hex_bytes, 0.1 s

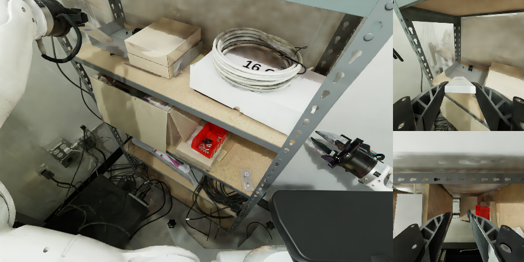R 406 529 377, -66 0 75, 0 100 0, 34. L -338 233 567, -3 40 92, 100 0 3, 46. Camera 800, 0 79 61, 100 0 0

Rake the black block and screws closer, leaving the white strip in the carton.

8008008008008008008C683186A8A47FC82B806F94
